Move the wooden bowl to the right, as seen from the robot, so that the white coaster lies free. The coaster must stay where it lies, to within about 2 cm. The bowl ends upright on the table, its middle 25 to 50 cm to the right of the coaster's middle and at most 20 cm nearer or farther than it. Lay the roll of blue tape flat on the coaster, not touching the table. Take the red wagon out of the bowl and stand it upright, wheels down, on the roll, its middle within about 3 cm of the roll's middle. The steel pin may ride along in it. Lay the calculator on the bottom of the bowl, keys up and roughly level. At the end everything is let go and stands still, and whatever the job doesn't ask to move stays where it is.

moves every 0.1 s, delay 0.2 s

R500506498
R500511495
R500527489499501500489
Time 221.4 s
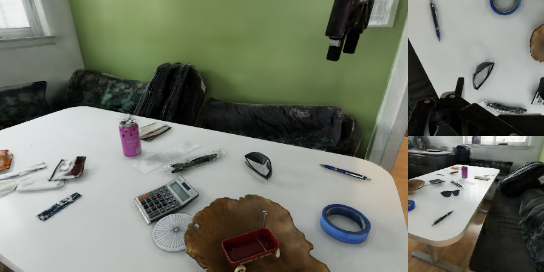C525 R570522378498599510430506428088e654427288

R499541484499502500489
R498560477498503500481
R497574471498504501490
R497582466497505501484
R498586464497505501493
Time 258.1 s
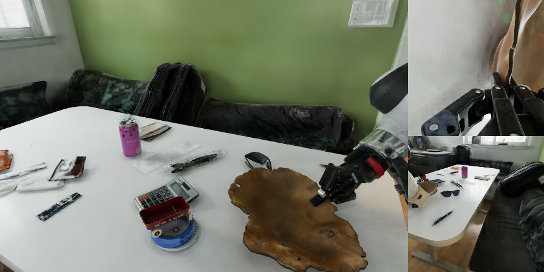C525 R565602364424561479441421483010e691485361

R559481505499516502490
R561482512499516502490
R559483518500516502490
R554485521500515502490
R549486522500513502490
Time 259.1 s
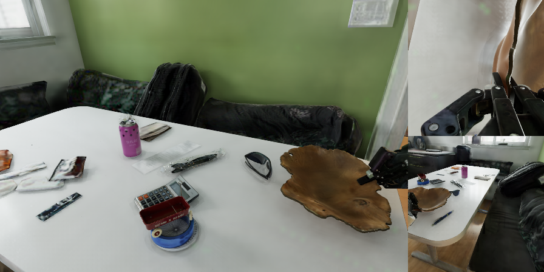C525 R601599380422562509439421506010e717483336

R499502496499498503490
R496498497500498503490
R493495499500498504490
R492492499500498504490
R493492499500498504490
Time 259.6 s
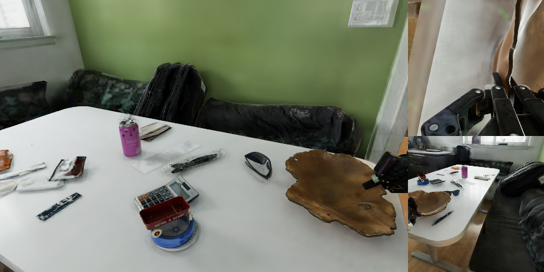C525 R605603379423563509438422507010e718483335

R494492499500499504490
R494492499500499504490
R494492499500499504490
R496493500499500503490
R499494501
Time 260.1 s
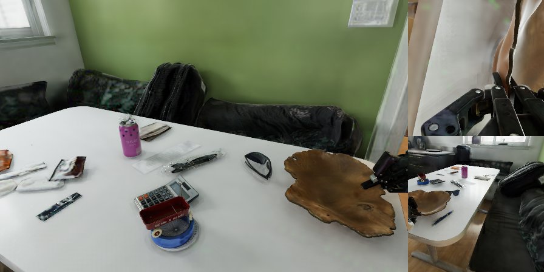C525 R603602379422562508438421506010e718483335

R500496501
R501496501
R500497501
R499498500
R498498499
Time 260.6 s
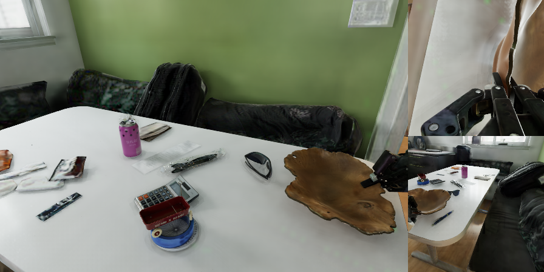C525 R603601379421560508440420506010e719484334

R499499499
R499500498
R500500498
R500501498
hold
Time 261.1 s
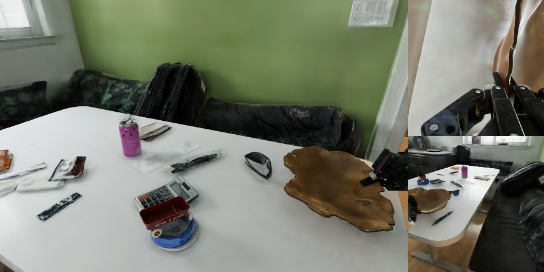C525 R603601379420560508441420507010e719483334

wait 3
R501503500
R501504500
R501504500500500500526
R501504500500500500526
R505501500500500500525
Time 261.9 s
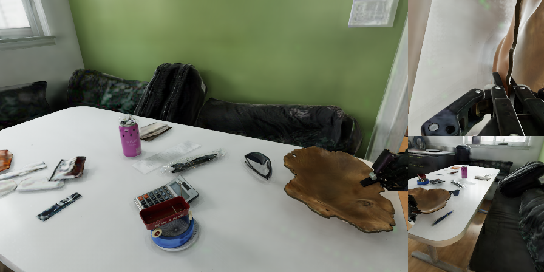C525 R602600379420560508441420507010e719483334

R510497499500500499516
R522490498501500499507
R533485496
R538480494
R537476492499499496500
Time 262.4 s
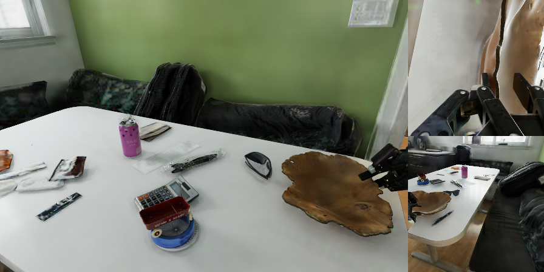C525 R603598379419558508443418506036e719482331

R529466491499497495500
R520457491499495494500
R512448491499494494500
R508443490498493493500
R498454490498493492500e455438468
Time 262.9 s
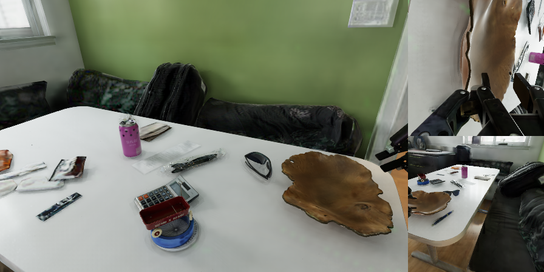C525 R609582380416554509446416504036e719468316

R489466492498494492500e460452484
R468488496498494493500
R451501501499493495500
R434512507500493497500
R424518515501494497500
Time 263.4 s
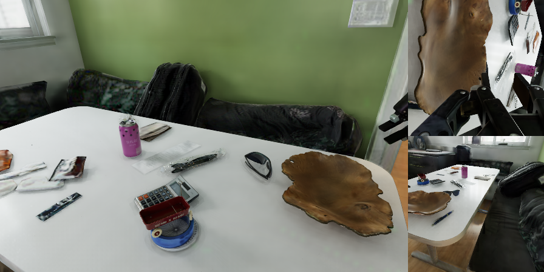C525 R602563377418557501443418499036e709452308

R417521520501494498500
R415521522501495500500
R415522523501495500500
R416523523501496501500
R416524524501496501500
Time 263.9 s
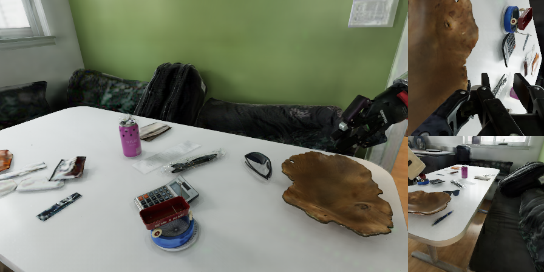C525 R573568375420559490441420491036e698458337

R415526524501497500500
R414527524501497500500
R413528523502496500500
R413530523502496499500
R413532523502496499500
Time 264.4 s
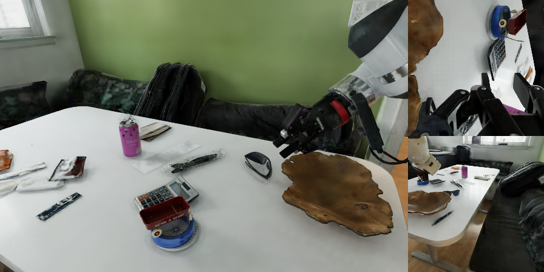C525 R541573377421558481444418485036e676468360

R416539522502495499500
R419545521502495499500
R432549520502496499500
R443552518502497500500
R460545516
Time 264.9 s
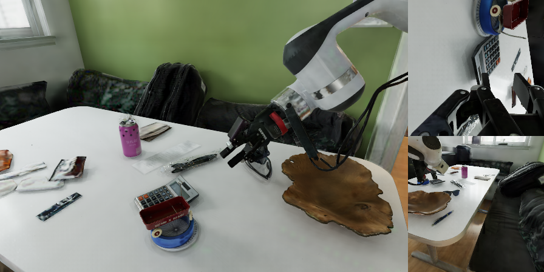C525 R510581380423558476445419480036e648478369

R473537515501499500500
R485527514
R492518513
R495513510
R497511508
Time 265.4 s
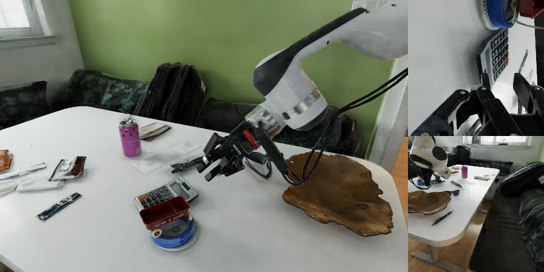C525 R498592381423558474446418479036e634488371

R498512506503499499500
R498512505503499498500
R498511504
R498508502
R498504502
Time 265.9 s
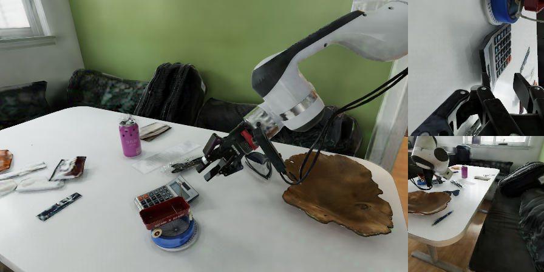C525 R497594383423558474446419478036e633490371

hold
hold
R502499500
R502500499
R502499499
